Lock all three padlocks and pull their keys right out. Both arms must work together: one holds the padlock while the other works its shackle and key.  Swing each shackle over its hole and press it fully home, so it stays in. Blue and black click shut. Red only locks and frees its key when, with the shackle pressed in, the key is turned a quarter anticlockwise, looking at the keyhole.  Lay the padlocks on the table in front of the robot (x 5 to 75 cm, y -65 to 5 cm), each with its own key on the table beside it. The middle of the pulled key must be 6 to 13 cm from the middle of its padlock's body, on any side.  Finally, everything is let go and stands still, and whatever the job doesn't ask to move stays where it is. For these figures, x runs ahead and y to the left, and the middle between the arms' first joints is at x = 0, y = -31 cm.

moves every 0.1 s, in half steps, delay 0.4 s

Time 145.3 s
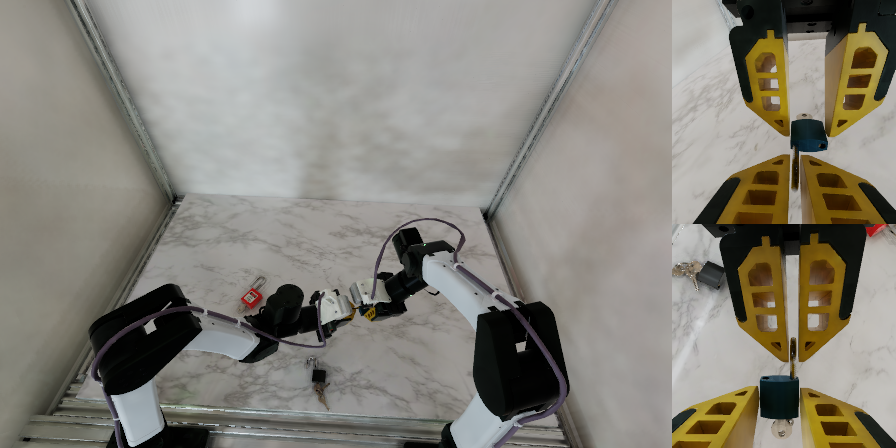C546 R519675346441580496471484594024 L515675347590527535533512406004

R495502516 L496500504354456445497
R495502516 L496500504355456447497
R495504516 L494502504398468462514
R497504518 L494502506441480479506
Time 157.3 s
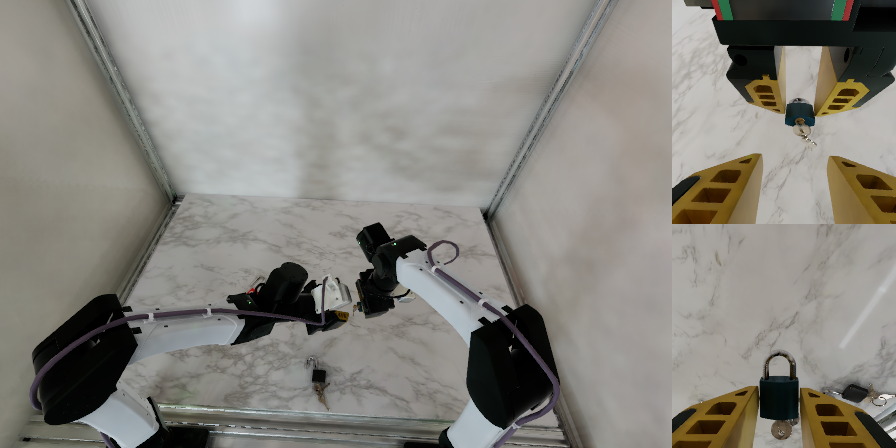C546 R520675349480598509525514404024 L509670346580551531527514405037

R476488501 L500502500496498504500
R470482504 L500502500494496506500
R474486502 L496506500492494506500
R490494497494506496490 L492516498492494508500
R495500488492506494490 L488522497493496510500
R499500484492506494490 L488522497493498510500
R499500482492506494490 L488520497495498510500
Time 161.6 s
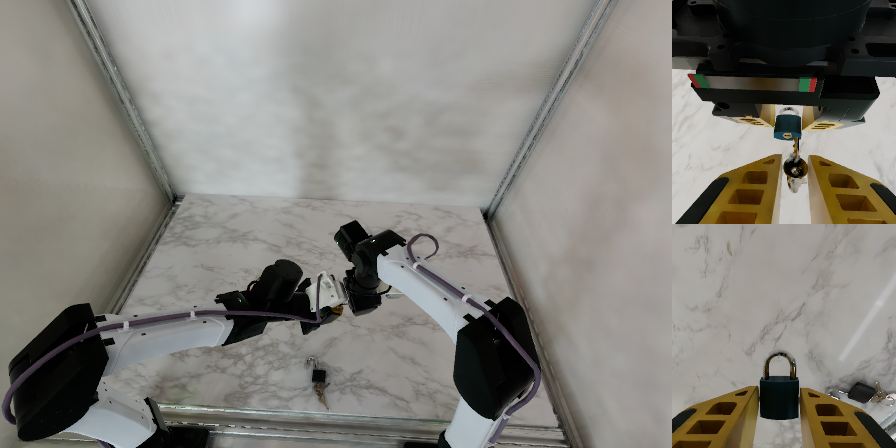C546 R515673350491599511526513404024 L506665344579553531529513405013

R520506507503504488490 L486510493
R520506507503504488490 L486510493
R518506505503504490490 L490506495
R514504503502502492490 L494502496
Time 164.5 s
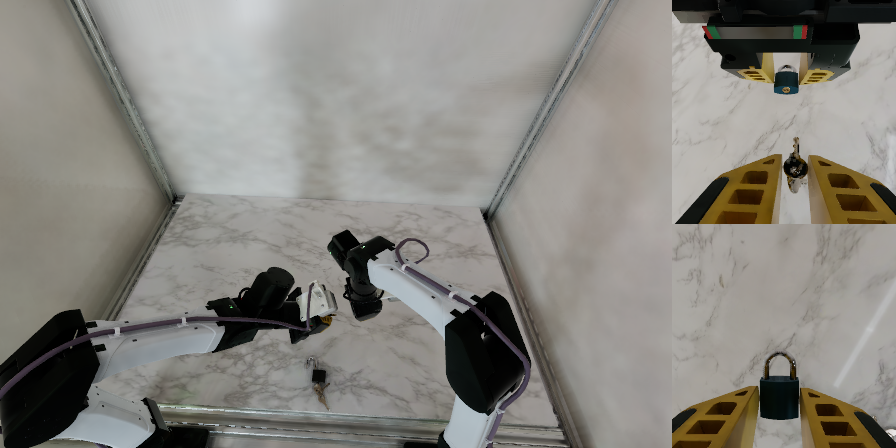C546 R520680348508599511529508405024 L499673340576559528528509404013

R513544513509496477490 L498570498492490496500
R515544517511496475490 L506574502492490496500
R511534519511496479490 L508558504494492494500
R511532519509498485490 L527544512498492494500
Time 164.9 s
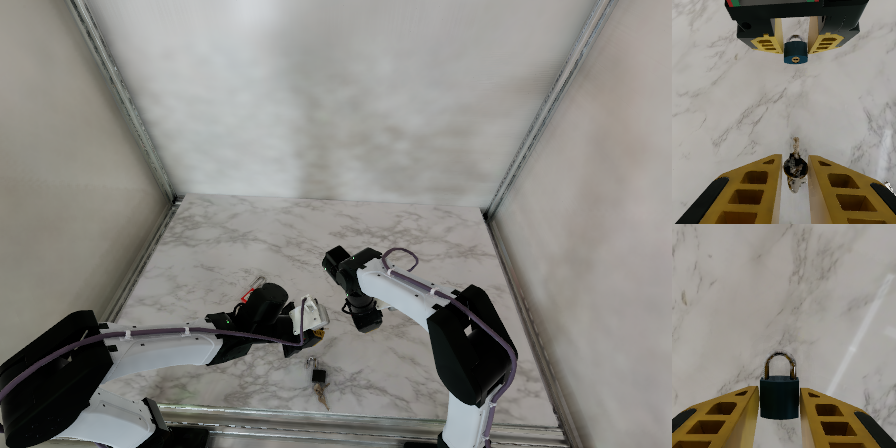C546 R523688345521597508532501405024 L495682336574561527530505405013

R507524522512498493490 L545526521502494492500
R507524522512500497490 L554524525504494492500
R507526520510500497490 L560518529506496492500
R505520522510500497490 L556508527508496492500
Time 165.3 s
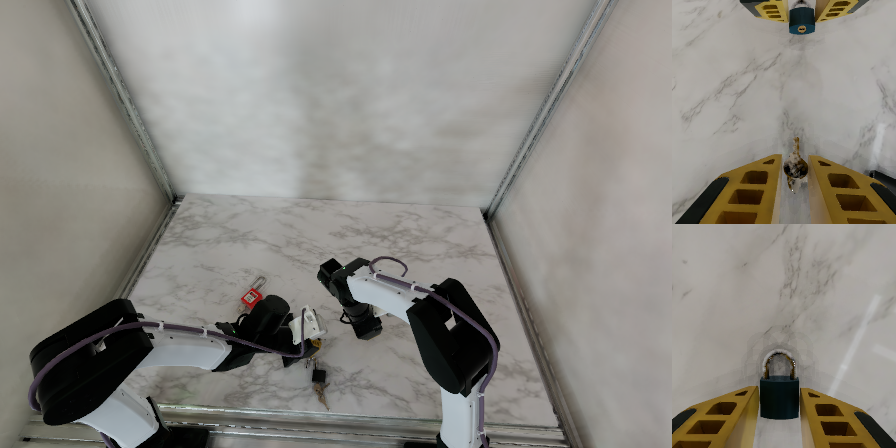C546 R526695345531595507534496406024 L493694335572564525533500406013

R503516522510498499490 L545506523508496492500
R503508520510498499490 L533502518506496492500
R503502518508498498490 L527500512506496494500
R503498520508498498521 L525496511504496494519
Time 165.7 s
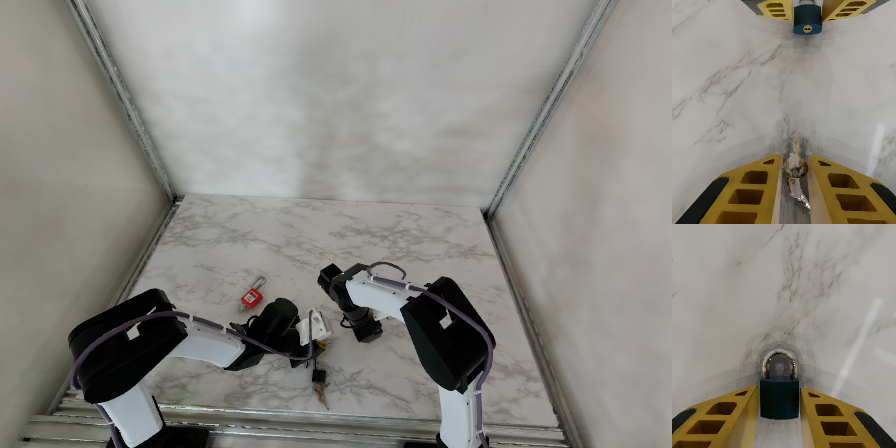C546 R527700345533594508534496406024 L497700337572565525534498406013

R503498518508498498521 L523496511504496494519
R503496518508498498518 L523496511504496496512
R503494518508498498500 L523494509504496496500
R503476516506498498500 L514476505
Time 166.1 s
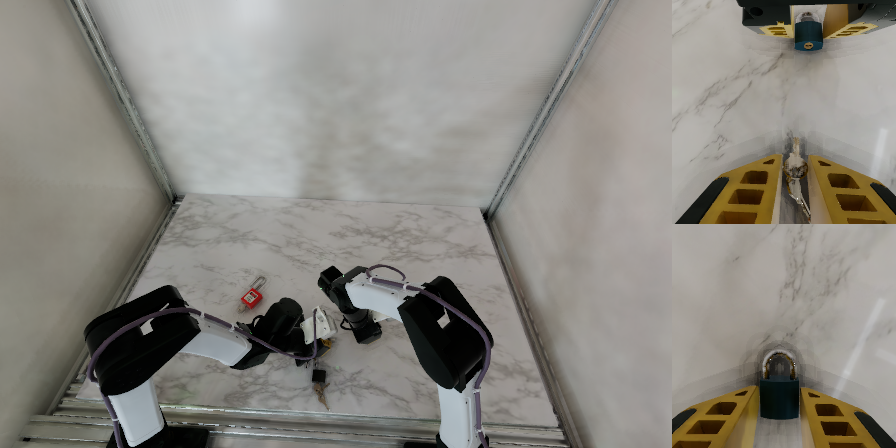C546 R526701345532594509534497406025 L499701338573564526534499406016

R503458512 L502460502
R501420510 L484424497
R500384508 L467388490
R504394504 L469408492
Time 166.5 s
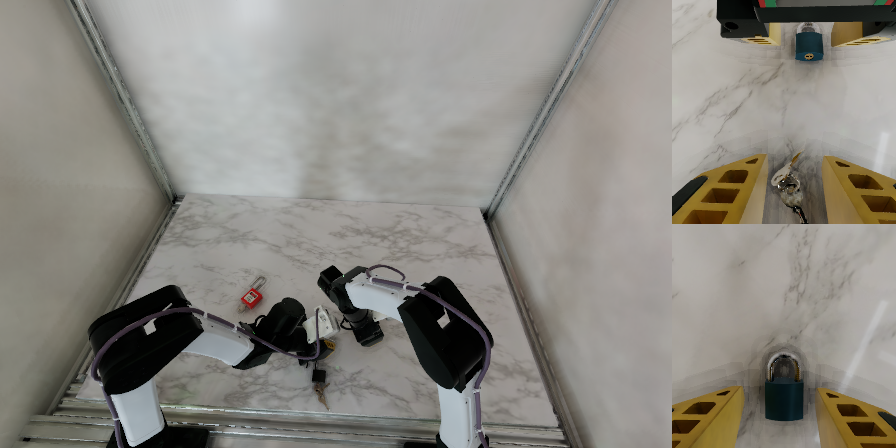C546 R527701346533594510534498406044 L501700339574562527534499406031

R510420497 L475458491
R515454487 L480512493491500511500
R513470489 L478530493491500513500
R510472495 L484520497493500510500
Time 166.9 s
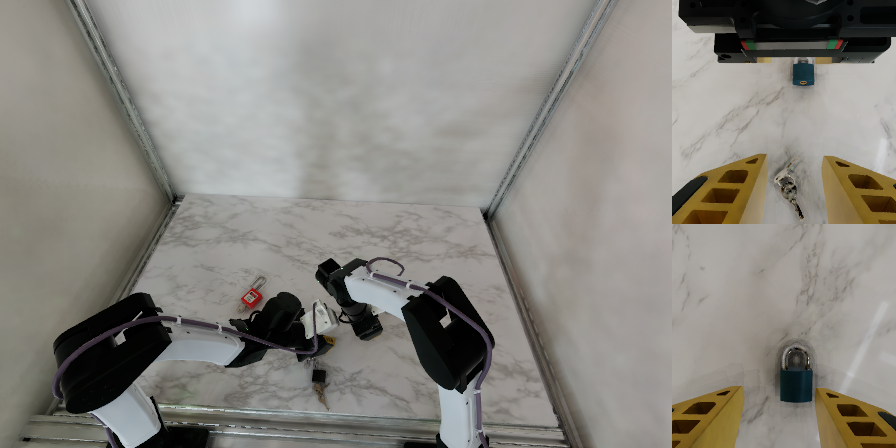C546 R525694348533594512535500406044 L501687338576558529535501406031

R508472498 L486516497494500508500
R506472500 L488512499496500506500
R502476504 L494506500
R500484504
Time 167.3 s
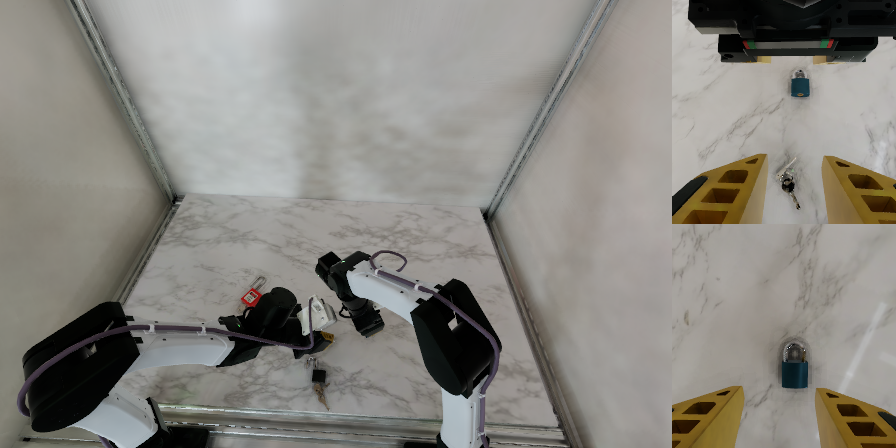C546 R526690347534594511535499406044 L500683337576558529535501406031

R500496502
hold
hold
hold
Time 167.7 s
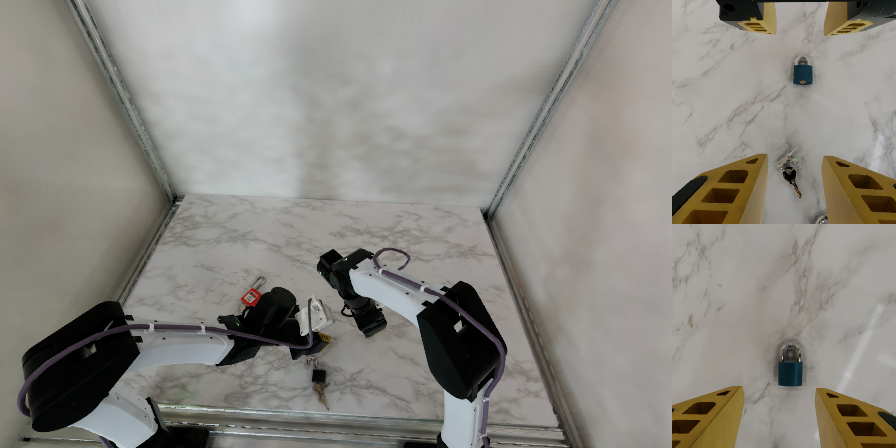C546 R527686347534593512535499406044 L498686337574562528536500407031

hold
hold
hold
hold
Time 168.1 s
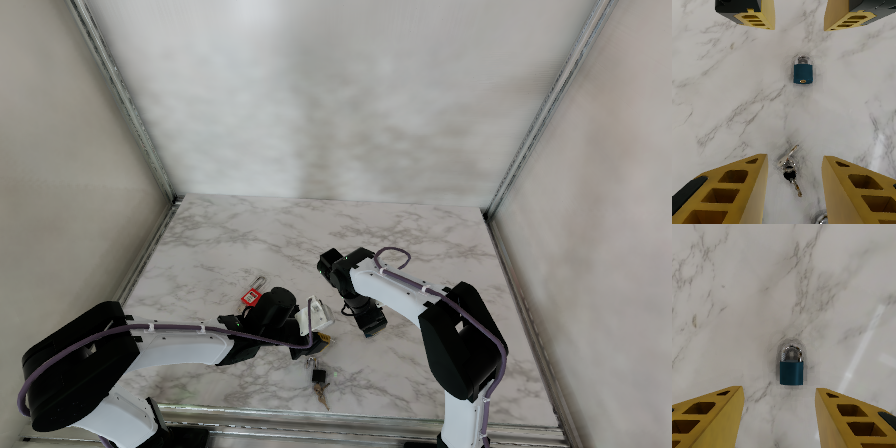C546 R527686347534593512535500406044 L498686337574562528535500406031

hold
L485482509502484496511
L467466518506468492511
R489494491500490502508 L442456530507458490506
R481488481498480504508 L422454537509454487500
R474482473498472506500 L416462543507456490500
